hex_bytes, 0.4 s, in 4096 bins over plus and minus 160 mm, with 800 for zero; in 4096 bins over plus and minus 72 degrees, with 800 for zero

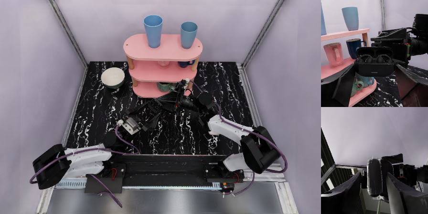R -7 643 401, -95 -17 24, -18 98 -4, 43. L -39 657 371, 63 -51 59, 73 11 -68, 68. Camera 973, -1 87 50, 100 1 0

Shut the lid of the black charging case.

80380F7FF800800800CA28018077FD800800800ADE
